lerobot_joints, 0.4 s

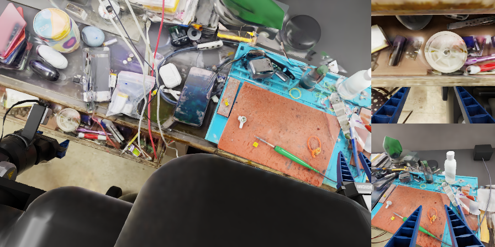R joints 54 -48 -16 -144 122 -20 84, 271 -285 170, 80 29 -53, 26 -96 -14, 40. L joints 42 43 -2 -110 -141 -32 -90, 130 406 -76, 41 0 -91, 0 -100 0, 75. Camera 130 21 834, 16 5 -99, 30 -95 0
{"right_j1.pos": 53.6, "right_j2.pos": -48.3, "right_j3.pos": -16.0, "right_j4.pos": -144.3, "right_j5.pos": 122.0, "right_j6.pos": -19.9, "right_j7.pos": 84.1, "right_grip.pos": 39, "left_j1.pos": 42.5, "left_j2.pos": 43.0, "left_j3.pos": -2.2, "left_j4.pos": -110.4, "left_j5.pos": -140.5, "left_j6.pos": -32.2, "left_j7.pos": -89.6, "left_grip.pos": 74}

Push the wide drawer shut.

{"right_j1.pos": 53.6, "right_j2.pos": -48.3, "right_j3.pos": -16.0, "right_j4.pos": -144.3, "right_j5.pos": 122.0, "right_j6.pos": -19.9, "right_j7.pos": 84.1, "right_grip.pos": 40, "left_j1.pos": 33.1, "left_j2.pos": 41.6, "left_j3.pos": -2.8, "left_j4.pos": -106.2, "left_j5.pos": -140.8, "left_j6.pos": -31.7, "left_j7.pos": -90.0, "left_grip.pos": 75}
